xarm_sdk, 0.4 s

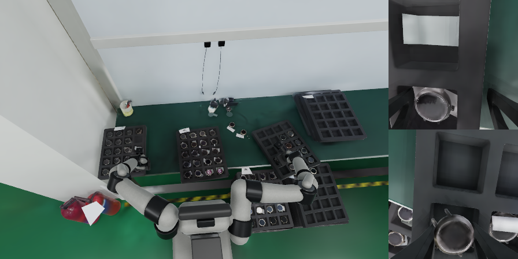R 338 -546 41, 24 11 -96, 41 -91 0, 39. L 385 367 15, 20 16 -97, 2 -99 -16, 80. Camera -90 33 1316, 49 -3 -87, -9 -100 -1
right.set_servo_cartesian([338.3, -546.2, 41.1, 179.8, -15.4, 24.5])
right.set_gripper_position(367)
left.set_servo_cartesian([385.4, 367.0, 15.0, -170.8, -11.5, -0.7])
left.set_gripper_position(754)

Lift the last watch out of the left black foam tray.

right.set_servo_cartesian([338.6, -546.0, 32.8, 179.8, -15.5, 24.7])
right.set_gripper_position(263)
left.set_servo_cartesian([379.6, 361.4, 11.6, -180.2, -11.7, 1.4])
left.set_gripper_position(757)
